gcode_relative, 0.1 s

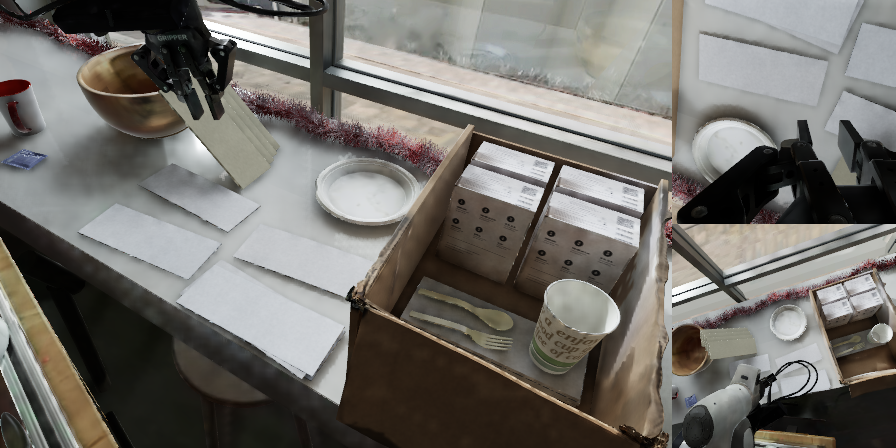R 391 -28 303, 16 -9 -98, -54 83 -16, 27. Camera 134 -542 603, 52 53 -68, 73 -69 2

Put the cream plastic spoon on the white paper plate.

G91 G1 X6.7 Y-11.9 Z-1.6 A0.1 B0.5 C2.9 S28.0
